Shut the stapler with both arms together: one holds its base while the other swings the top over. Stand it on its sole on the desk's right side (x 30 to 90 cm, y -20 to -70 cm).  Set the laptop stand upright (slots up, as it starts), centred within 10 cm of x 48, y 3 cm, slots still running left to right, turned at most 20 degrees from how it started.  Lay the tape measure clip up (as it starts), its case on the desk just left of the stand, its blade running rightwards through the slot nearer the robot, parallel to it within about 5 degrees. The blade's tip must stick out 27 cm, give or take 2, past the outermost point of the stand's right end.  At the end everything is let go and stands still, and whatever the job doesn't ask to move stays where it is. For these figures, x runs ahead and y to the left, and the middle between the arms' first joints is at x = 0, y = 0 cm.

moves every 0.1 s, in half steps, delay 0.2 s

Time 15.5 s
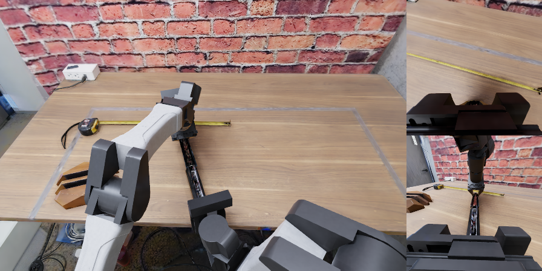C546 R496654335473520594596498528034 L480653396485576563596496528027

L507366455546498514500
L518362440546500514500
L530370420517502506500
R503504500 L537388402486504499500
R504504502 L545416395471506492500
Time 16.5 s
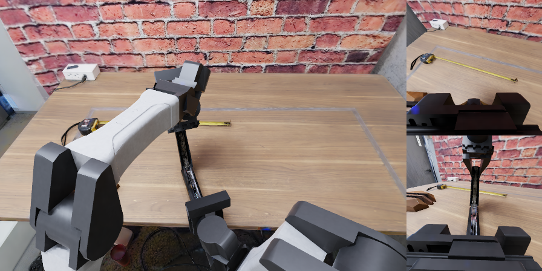C546 R494653333470521593595499531034 L482623376477571567594500533027

R511502506 L550496418474510483500
R510502505 L547506413471508483500
R508502503 L541504424475508485500
R507500504 L543508419479510487500
R507500504 L543514414481512488500
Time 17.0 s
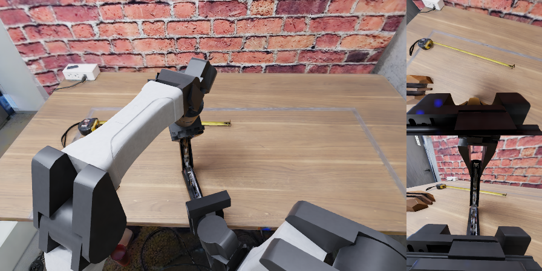C546 R495654334471521593595499530034 L486623365481582554594500534027

R506500503 L541518410478512488500
R506500503 L540520417479512489500
L532516435483510491515
L517510451488506492515
R495502494 L507500466493504496510
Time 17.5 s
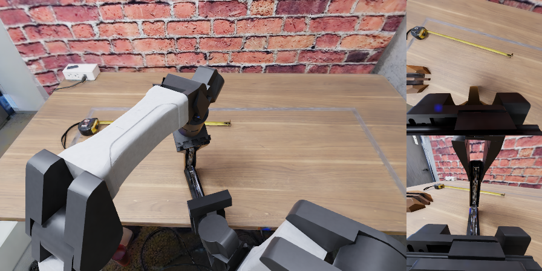C546 R496653335473520594596498528034 L491626355486587547595499530032

R489510488497494497490 L501486483
R489510488497494497490 L499486484
R489508488497494497490 L498486486
R490508490497494497490 L498484489
R493508493497494497490 L492472512
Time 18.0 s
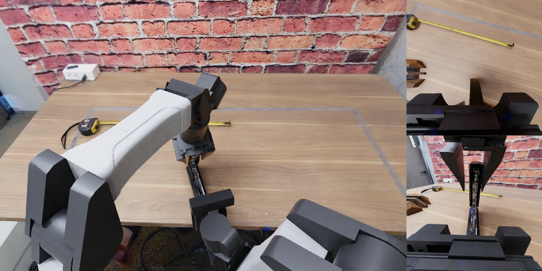C546 R497652335474519595596499526034 L492628351488589543596498529042

R495508494 L489462535
R496506496 L492466538
R497504497 L493478551
R497502497 L487504545
R497502497 L488512546494502505500
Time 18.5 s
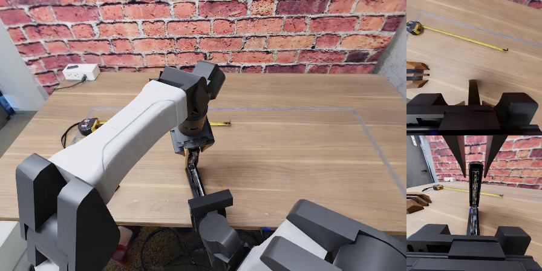C546 R496653335473520594596498527034 L492619354490588547596495529042

L493516537496502504500
L496516534
L496514531
L493514534
L492516532
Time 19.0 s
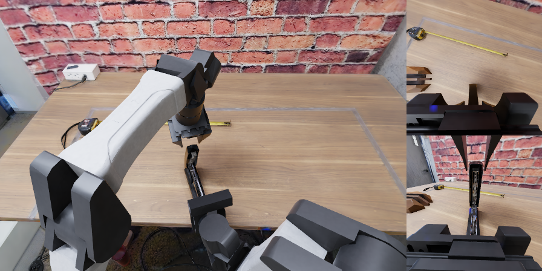C546 R496653335472520594596499529034 L491617359489588547596496529042

L492518532
L493518531
L495520530
L495524524
L496526520
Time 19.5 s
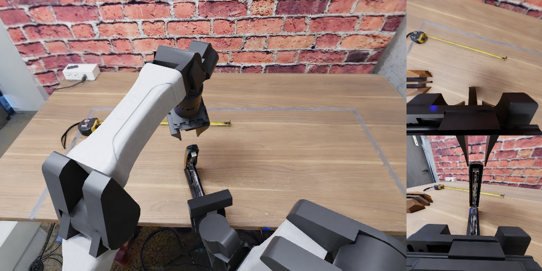C546 R496653335472520594596499529034 L490615362489588547596496529042

L497528514494502503500
L497528514494502503500
L497528514
L497528514
L497526511
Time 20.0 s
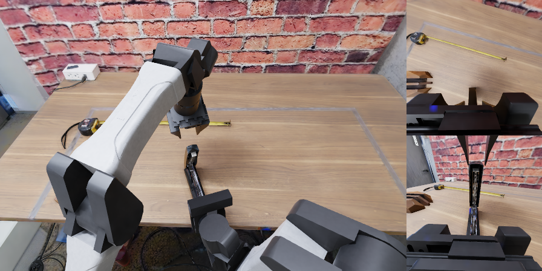C546 R496653335472520594596499529034 L490615363489588547596496529042

L498514507
L500502503
L501496501
L500496500
hold
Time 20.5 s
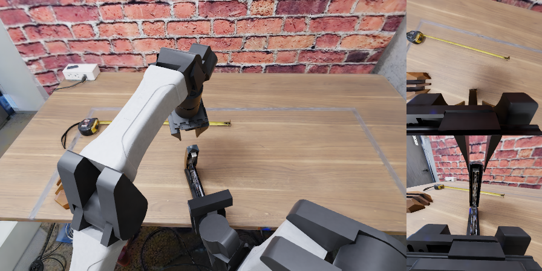C546 R496653335472520594596498529034 L489619364489589544596498528042

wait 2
L500498500501500499467
L500498500501500499467
L499498499500500500482
L497498497
L497498497
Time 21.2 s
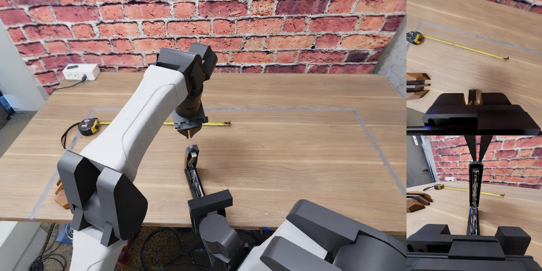C546 R496653335472520594596498529034 L490619365489589545596498528008

L499496499
hold
hold
hold
L507504472
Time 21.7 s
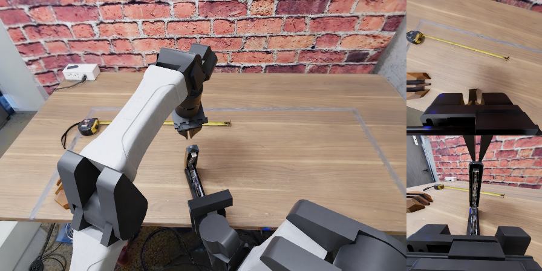C546 R496653335472520594596498529034 L489619364489589544596498528007

L512512445
L508506444
L516504441500498497500
L525516441497496494500
L522538436490496495500
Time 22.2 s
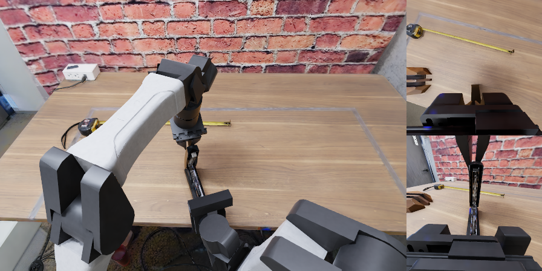C546 R496653335472520594596498529034 L489623358489590543596499528007

L525550439487496495500
L523558451488498492500
L521560455488498492500
L517538468492498494500
L515532475492498494500
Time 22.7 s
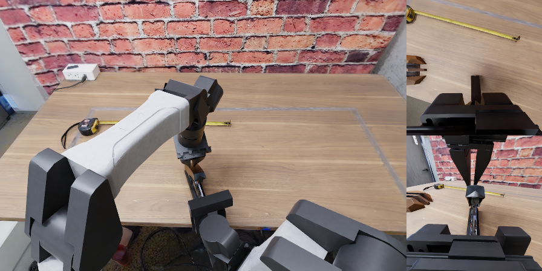C546 R496654334472521594596498529034 L491633348490593536596500528007

L515528484495498494500
L515534484493498493500
L513530485493498496500
L510530488494498497500
L509532489494498497500
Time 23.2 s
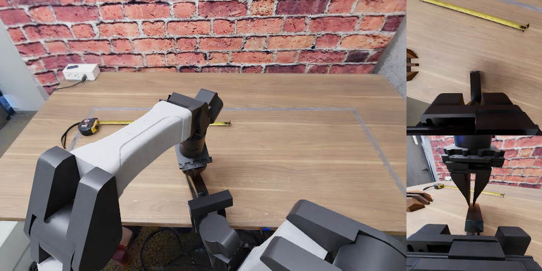C546 R496654334472521594596498529034 L492638345491594532596499528007

L507536490493498498500
L506536489493498498500
L506540492493498498500
L505544490492498500500
L505542490492498500500
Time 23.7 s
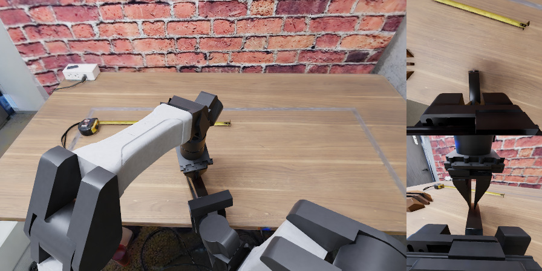C546 R496654334472521594596498529034 L493640345493595532596498528007

L505540490490498501500
L503538489490498501500
L503536489491498503500
L503532489493498501500
L502532490493498501500
